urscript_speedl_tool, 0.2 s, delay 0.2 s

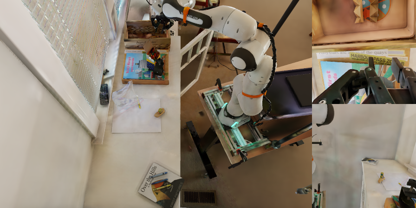R 16 882 958, -21 98 4, 97 21 -9, 33. Camera 1080, 0 89 46, 100 0 0

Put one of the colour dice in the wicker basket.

speedl(in_tool([-0.131, 0.057, -0.032, -0.06, 0.02, 0.12]), a=5)
rq_move(150)
